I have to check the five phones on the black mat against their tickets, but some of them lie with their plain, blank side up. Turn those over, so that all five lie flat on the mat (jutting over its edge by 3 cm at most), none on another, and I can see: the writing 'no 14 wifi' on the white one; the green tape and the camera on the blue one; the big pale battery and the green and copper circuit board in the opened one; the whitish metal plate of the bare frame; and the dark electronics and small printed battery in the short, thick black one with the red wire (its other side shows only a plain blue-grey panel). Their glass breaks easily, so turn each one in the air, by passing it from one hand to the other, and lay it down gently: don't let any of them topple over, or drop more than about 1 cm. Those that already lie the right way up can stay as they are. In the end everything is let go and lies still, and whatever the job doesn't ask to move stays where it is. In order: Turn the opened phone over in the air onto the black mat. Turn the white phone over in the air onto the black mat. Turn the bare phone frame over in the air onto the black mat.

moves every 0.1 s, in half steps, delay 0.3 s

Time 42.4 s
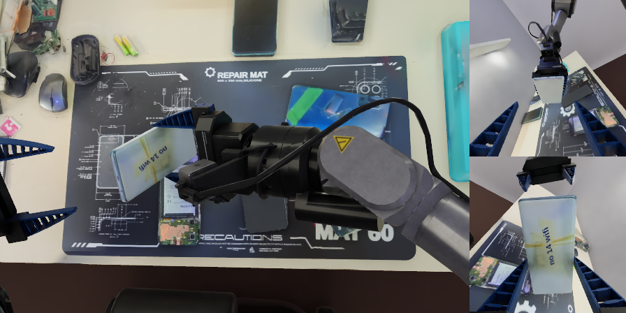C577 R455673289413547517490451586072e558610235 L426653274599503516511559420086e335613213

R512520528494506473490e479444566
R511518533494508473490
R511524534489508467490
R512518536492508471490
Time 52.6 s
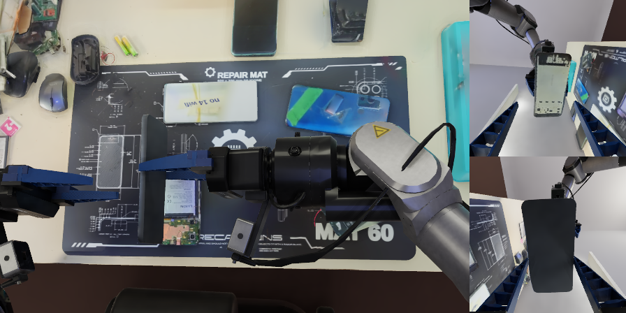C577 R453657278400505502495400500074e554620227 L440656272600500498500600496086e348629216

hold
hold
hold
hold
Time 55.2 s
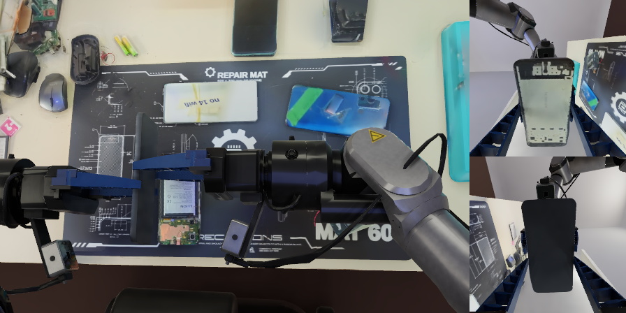C577 R452656278400500503500400500074e552624226 L454656272600500497500600500073e354633218

R500500500500500500513
hold
hold
hold
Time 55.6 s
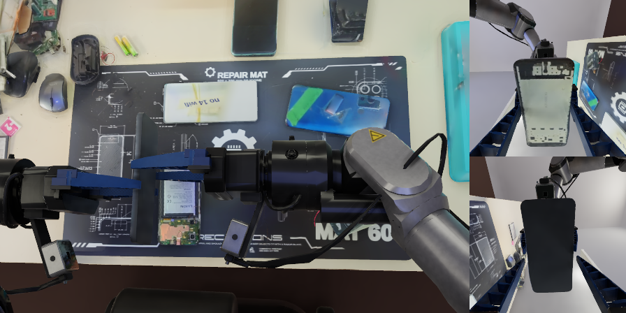C577 R452656278400499503501400500088e552624226 L454656271600500497500600500073e354633218

hold
R510500500
R520500500
R551502500492508502500 L496508501502500508490
R575500497482514504500 L491516504501500516490
R599502494467524507500 L477532507501500535490
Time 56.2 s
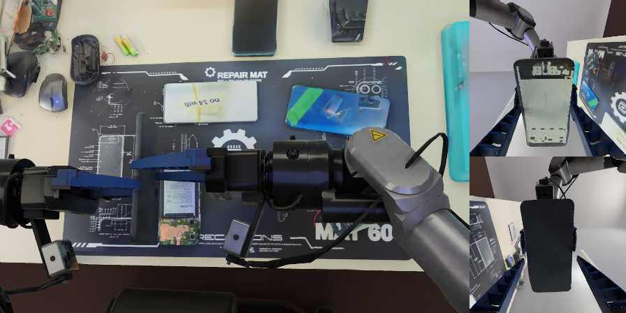C577 R453655278400499503501400500088e553622224 L454656271600500497500600500073e353632218

R609498494455534511500 L467544511502500549490
R616500488448542515500e529462394 L458554513504500558490
R618500486442546516500e522454389 L454560514505502564490
R609500486446542515500 L452560514505504566490e467438566
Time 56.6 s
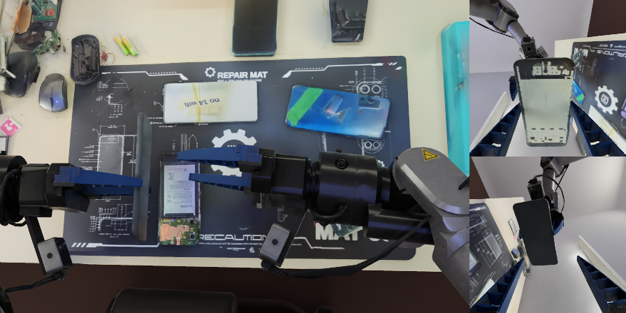C577 R472654278402495520509402520088e559617214 L450663273597523497477597499072e347626223

R597498486454536514500 L452558516505504566490e489456568
R567500490467526509500 L455560517505502566490
R543502489478516504500 L455558519505502566490
R519500494488508502500 L457556519505504564490
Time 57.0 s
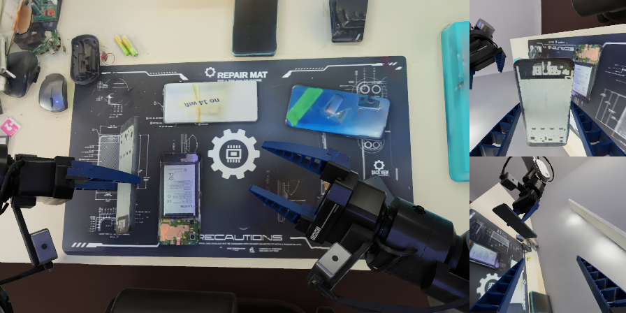C577 R496653277415498552532419550088e564607197 L438678277570571498429570499072e341615237

R505502497 L457556519505504564490
Re497506495 L459558519502504561490
L463558518501502557490
L472560514503500542490
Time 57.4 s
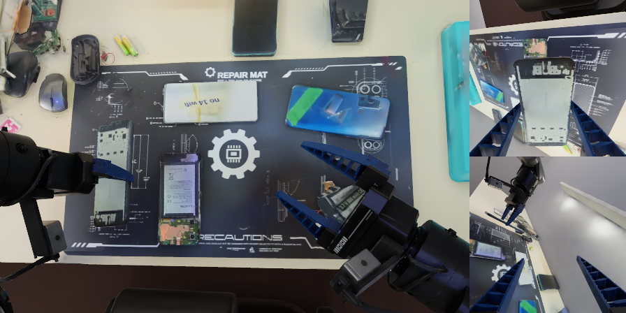C577 R499653276418500557536424553088e565602193 L429689280534594499406534501072e347616249

L483562508502502530490e552502543
L488558502499500516490e531492532
L495548505501502506490
L494536501
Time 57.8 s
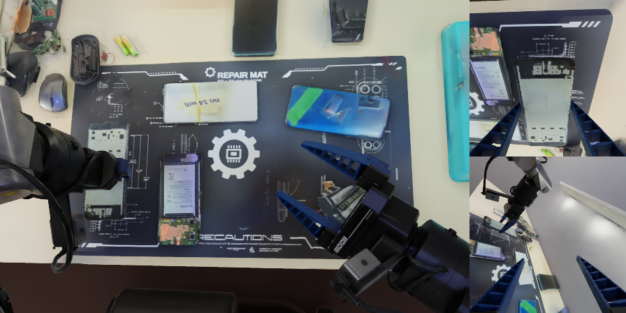C577 R500653276418500557536424553088e565603192 L423702282503600500400503501072e360620259

L497526496
L498516498e504482518
L498510500e503476524
L493502506
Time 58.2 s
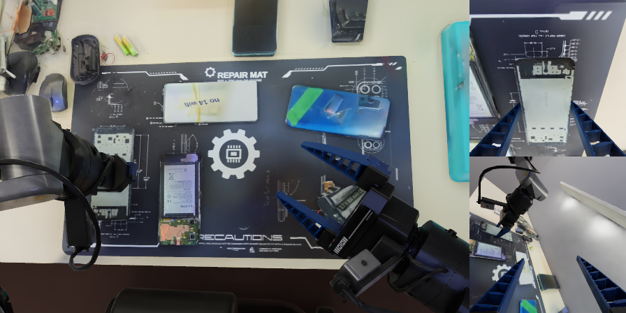C577 R500653276418501557536424554088e565603192 L422709283500600500400500502072e363619262

L495500503
L496500501
L496500501
L496502501
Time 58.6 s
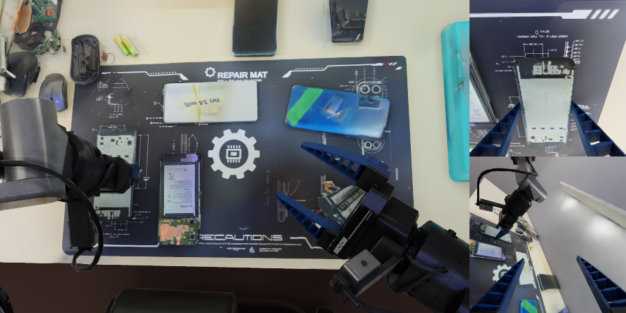C577 R499653276418501557536424554088e565603192 L423710282500600500400500502072e364618264

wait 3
L498500500500500500516
L498500500500500500516
L498500500500500500513
hold
hold
